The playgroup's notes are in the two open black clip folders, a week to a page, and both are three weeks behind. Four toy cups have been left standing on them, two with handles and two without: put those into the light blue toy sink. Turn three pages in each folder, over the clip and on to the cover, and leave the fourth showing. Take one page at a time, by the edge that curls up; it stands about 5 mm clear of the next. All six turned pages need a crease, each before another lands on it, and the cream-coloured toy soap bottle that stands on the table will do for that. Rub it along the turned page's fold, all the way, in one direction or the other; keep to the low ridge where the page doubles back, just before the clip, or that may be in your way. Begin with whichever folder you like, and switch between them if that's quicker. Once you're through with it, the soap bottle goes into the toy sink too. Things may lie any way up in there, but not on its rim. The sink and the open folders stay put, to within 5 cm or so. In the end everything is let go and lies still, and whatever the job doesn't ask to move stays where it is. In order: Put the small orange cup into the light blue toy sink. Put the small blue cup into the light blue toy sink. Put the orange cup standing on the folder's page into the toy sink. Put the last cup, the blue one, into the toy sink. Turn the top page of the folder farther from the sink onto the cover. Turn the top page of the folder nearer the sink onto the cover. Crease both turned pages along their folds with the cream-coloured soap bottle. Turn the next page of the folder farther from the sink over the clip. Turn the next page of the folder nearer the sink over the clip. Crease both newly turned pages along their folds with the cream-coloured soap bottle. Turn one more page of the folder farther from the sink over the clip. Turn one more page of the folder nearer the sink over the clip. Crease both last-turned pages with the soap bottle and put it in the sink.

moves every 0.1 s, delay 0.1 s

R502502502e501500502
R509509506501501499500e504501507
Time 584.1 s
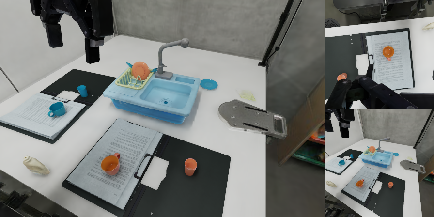C543 R460535320483597482415494552087e399439242

R520520512503501497500e508502514
R533534518505502496500e515504523
R545548522507503495500e522506532
R555560523508503494500e529510538
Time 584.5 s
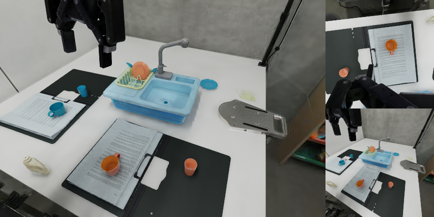C543 R468542324487598486415496553087e403440247

R562569523509504494500e536514542
R567576521510504493500e543519543
R569581517511505493500e549523541
R569584512512505492500e554528537
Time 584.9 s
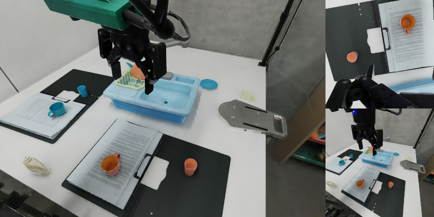C543 R484560330494600495417498556087e411443256

R567585506512506492500e557532532
R563583500512506491500e558536526
R557579495512506491500e557538519
R551573491512507491500e555539513
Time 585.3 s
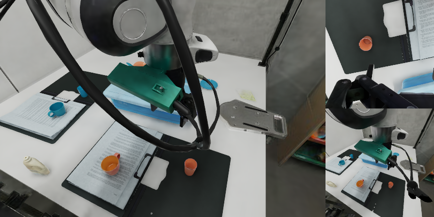C543 R504586330505600506421500561087e426452266

R544565488511507492500e550539507
R537556487510506493500e544536503
R530545488508505494500e537532500
R524533492507504495500e529526498
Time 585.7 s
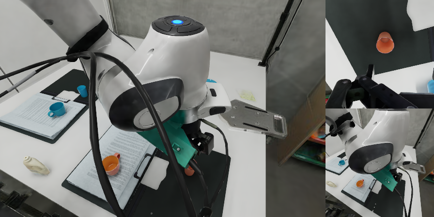C543 R516606324514598515425500566087e440462269

R518521497505503496500e520519497
R513510502504502497500e512511498
R509502505503501498500
R507498506
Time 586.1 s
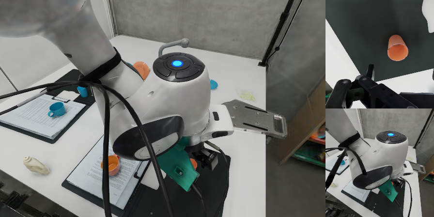C543 R520614321518597518428500569087e446468268

R506497505
R506498504
R506498503
R505499502
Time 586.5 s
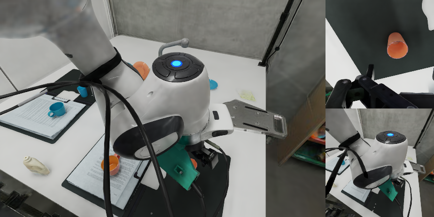C543 R520613322519596519428500569087e447468268

R504500501
R502501501
R500502501
R500502501
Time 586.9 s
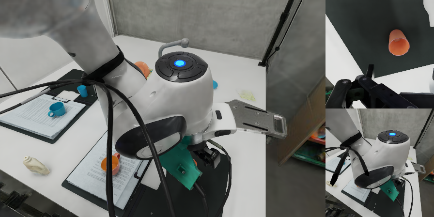C543 R521613322519596520428500569087e447468268

hold
hold
hold
hold
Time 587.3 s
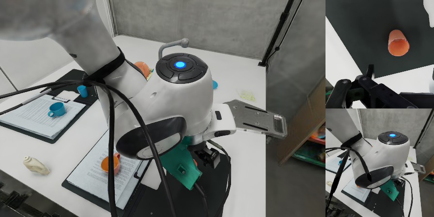C543 R521613323519596520428500569087e447469268

R500510501499500500490
R501521502499500500490
R501530502499500500493
R502536503
R502534503
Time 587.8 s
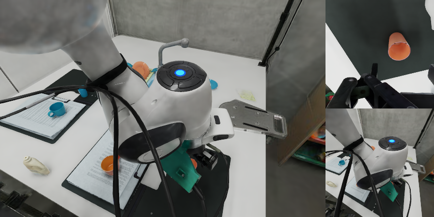C543 R521618323518596520428499569077e449471269

R503529503
R503524503
R503520503
R502518503
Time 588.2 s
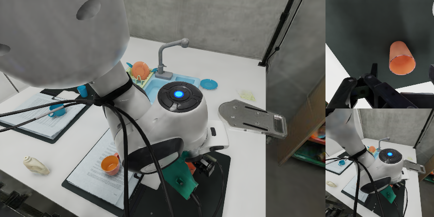C543 R521627323518596520428499570078e453478271

R502517502
R502512502
R502507502
R501503502500499499460
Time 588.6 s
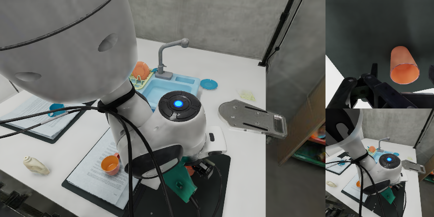C543 R521631323518596520428499570078e455482272

R501500502500499499460
R500500501500499500460
R500500501500499500460
R499500501499499500460
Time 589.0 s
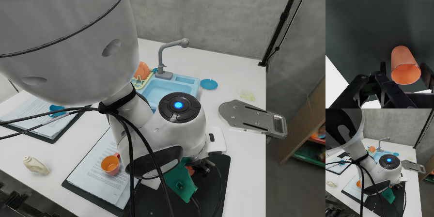C543 R522632323519596520428499569050e455482272

R499500500499500500460
R499500500499500500460
R499500500499500500460
R499500499499500500460
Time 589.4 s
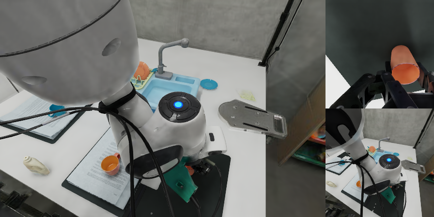C543 R522632324519596520428500569041e455482273

R500501498
R501500497
R501500497
R501500497
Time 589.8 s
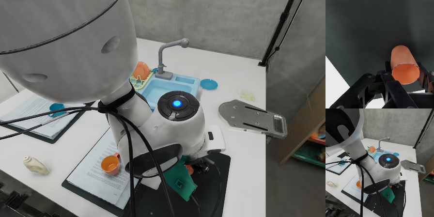C543 R521632324519596520427500568041e455482273

R501485497
R500470498
R499456499
R496444500
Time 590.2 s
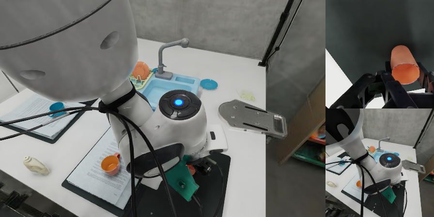C543 R523630323520596520428501569041e454481273

R491454499
R487468496
R485482495
R486492494
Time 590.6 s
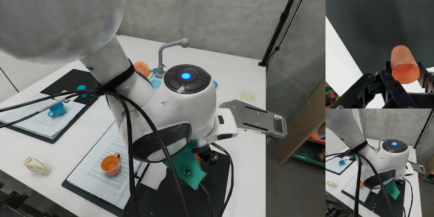C543 R525618325520596520428501569041e450474271

R488495495
R489495496
R491494498
R494493499
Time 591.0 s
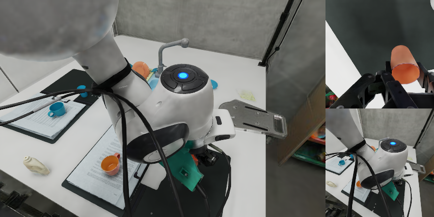C543 R523618323519596519428500569041e450473270

R497494500
R499497500
hold
hold
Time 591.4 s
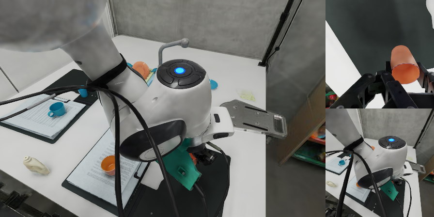C543 R522616323519596519428500569041e448471270

R501502501
R501502501
R501502501
R501502501
R501502501
R501502501
R501502501
R501495514
R500489526501499500490
R500482537
R500477544
R501474546500499500490
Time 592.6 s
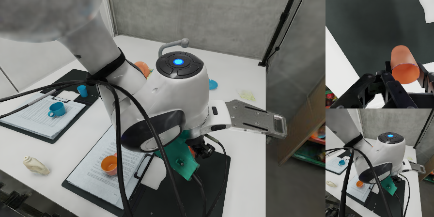C543 R521614329518596520427499568041e447470272

R502473545
R504480531
R504482531499499499490
R504484532
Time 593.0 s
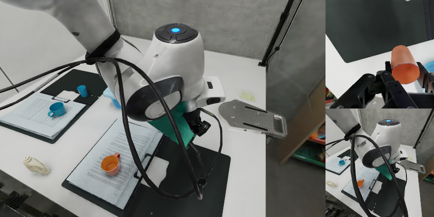C543 R519608342518596521426499568041e443469276

R505487528
R505488535499498499490
R505489540
R506492539
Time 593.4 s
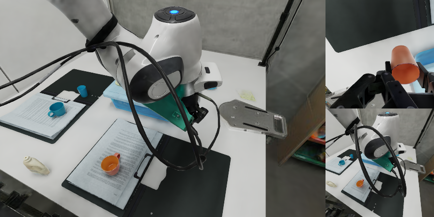C543 R519604352517596522426498567041e441470279

R507496543498498499490
R507500546498497498490
R508502547498497498490
R509504550499497498490
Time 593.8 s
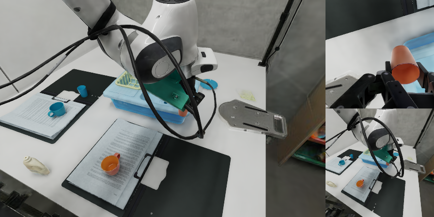C543 R517600365516596522424498565041e439472284

R509505551499497498490
R510506552499497498490
R511506539498498498490
R511506540498498497490
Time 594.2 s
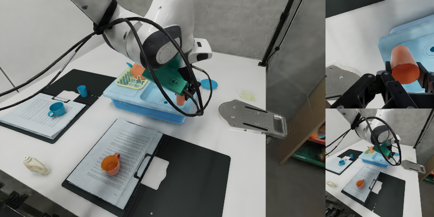C543 R516600377515596523423497563041e439477289

R511506543498498497490
R510505548499498497490
R509505550499498497490
R509506550499498497490
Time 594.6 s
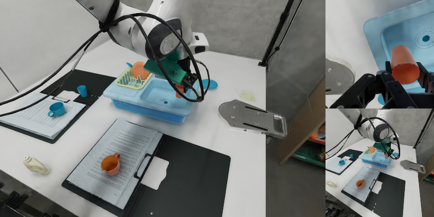C543 R516600388514596523421497562041e439484294

R510507546499499497490
R511508542499500497490
R511514536499500497490
R511519532498500497490
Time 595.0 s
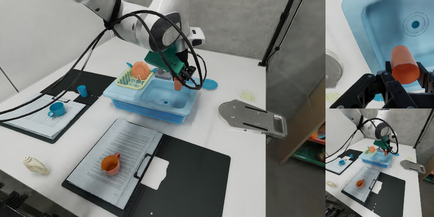C543 R515600401513596523421497561041e439494299

R511527523499500496490
R511533516499499496490
R510537510499499496490
R510538508499499496490
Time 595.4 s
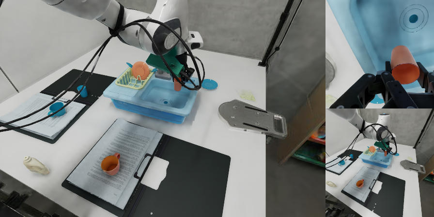C543 R516608405513597522421497561041e439504302

R509536508500500496490
R509535508500500496490
R509530508500500496490
R509526508501499495490
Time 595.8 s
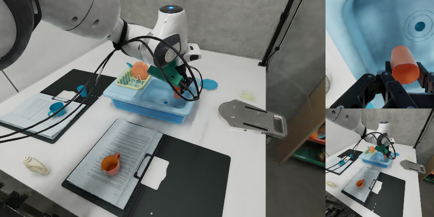C543 R516617405513597521421497562041e440511303

R509517508501499495490
R509510508501499495490
R509504508501499496514
R509502507501499496510
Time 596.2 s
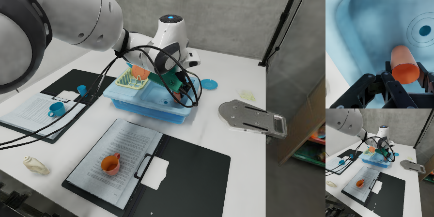C543 R516622405513597521421497561041e440516303

R508502506500499496510
R507503504500499496500
R505504503500500497500
R503504502
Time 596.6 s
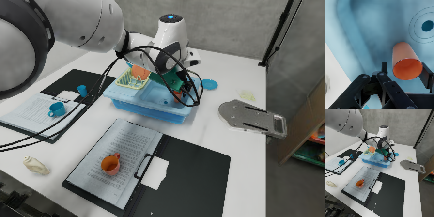C543 R518621406515597521421499561051e440518303

R501502503
R501500502
hold
hold
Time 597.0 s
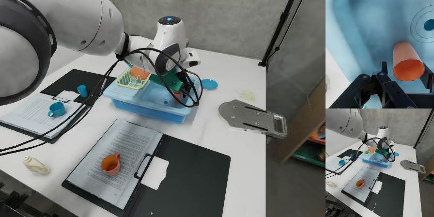C543 R518622407516596521421500561051e440520304

hold
R500475499
R499452499
R498430498499500501526
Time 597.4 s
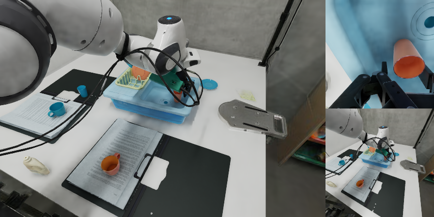C543 R519620408517596522421500561051e440518304

R495416494498500502526
R490437488497500503523
R487463484496500503514
R485488482495499504505
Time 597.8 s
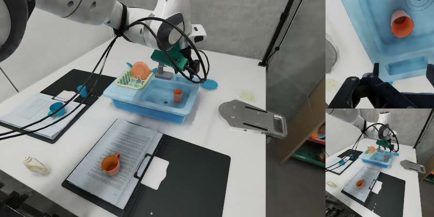C543 R522599411519595525421500561075e439508303

R486502483495499504500
R487505485496499503500
R489502487497499503500
R490500489497499502500
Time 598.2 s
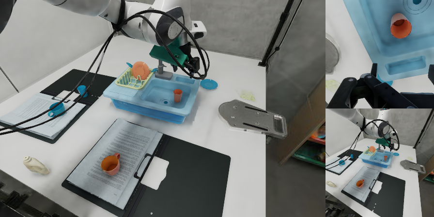C543 R520598409518595524421500561078e439504302

R491501490497499502500
R492504492498499502500
R494506494
R497506496
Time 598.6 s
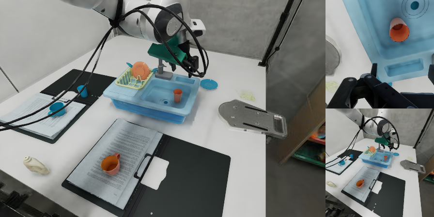C543 R519597407517596522421500561078e438501302

R499504499
R501502502
R502500503
R502499504
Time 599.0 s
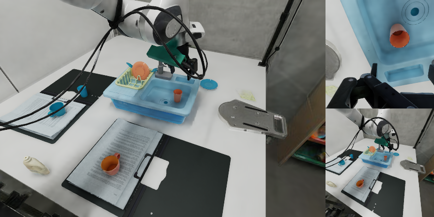C543 R518598406516596521421500561078e438500302

R502499504
R502499504
R502499504
R502499503
R502500503
R501500503
R501500502
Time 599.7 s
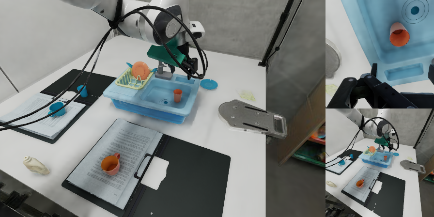C543 R518598406517596521421500561078e438500302

R501501502
R501502501
R501502501
R501502501
R500502501
R500502501
R500502501
R500502501
